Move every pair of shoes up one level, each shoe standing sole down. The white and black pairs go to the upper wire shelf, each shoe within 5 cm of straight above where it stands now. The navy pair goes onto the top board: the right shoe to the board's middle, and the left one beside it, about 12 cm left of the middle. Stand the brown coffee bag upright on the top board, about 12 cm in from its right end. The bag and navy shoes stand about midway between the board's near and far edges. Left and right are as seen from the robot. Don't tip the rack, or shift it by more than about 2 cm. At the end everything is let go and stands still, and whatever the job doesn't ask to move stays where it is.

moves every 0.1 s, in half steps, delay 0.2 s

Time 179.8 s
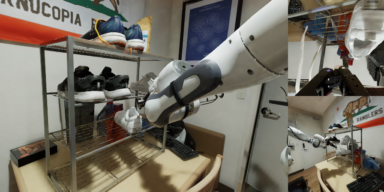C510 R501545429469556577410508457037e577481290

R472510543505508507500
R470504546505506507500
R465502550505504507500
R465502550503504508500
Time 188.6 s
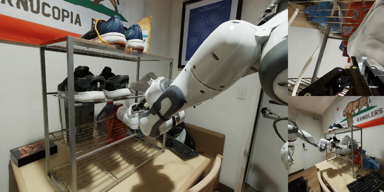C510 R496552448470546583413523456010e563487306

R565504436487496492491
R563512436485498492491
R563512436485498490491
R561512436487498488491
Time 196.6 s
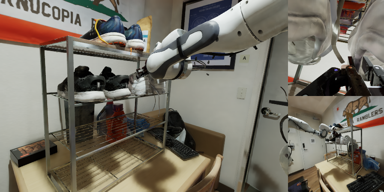C510 R493508453453549574425523437024e588471315

R508516499
R506514499
R506510499
R504508499
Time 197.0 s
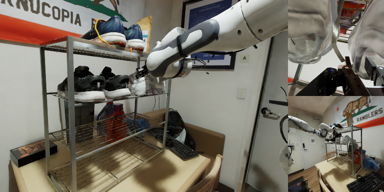C510 R493508453453550573425523437029e588471315

R504506499
R502504498
hold
hold
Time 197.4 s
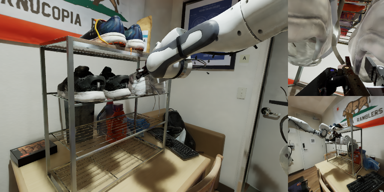C510 R494509453454550573425523438029e588471314

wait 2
R509482481
R517464464
R531444438
R540430417
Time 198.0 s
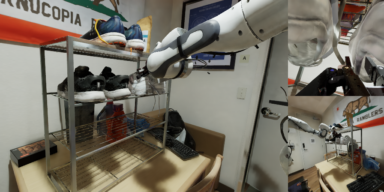C510 R495508452455550574425522438029e588471313

R552444410499498494540
R562460412496498487540
R565478422496498485540
R566492432494498483540
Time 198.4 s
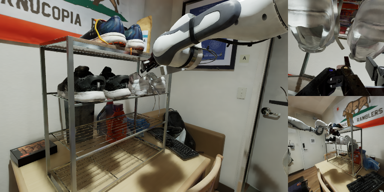C510 R500499443454551572425520438036e593471302

R562504442494498483537
R555508451494498485528
R546510460494498487519
R528510471495496489510
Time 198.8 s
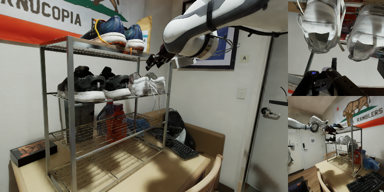C510 R510496433457556571425522437073e597474289

R521510477497496490500
R517510480497496492500
R517508482497496492500
R514506484497494492500
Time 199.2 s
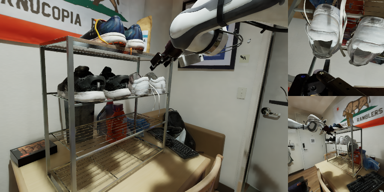C510 R515497429460560569426523437087e599475284

R514506484497494492500
R512506483497494492500
R512506483497496492500
R508506487499496494500
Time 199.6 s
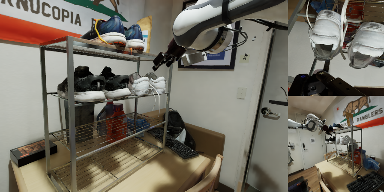C510 R518497427461562568426524437087e600476281

R503506490499496494500
R501508494501494494500
R499508496501494496500
R496508497501494496500
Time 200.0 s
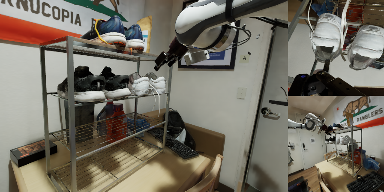C510 R520497425462563568427524437087e600477280

R496506499501496496500
R496504499
R496502499
R496502499
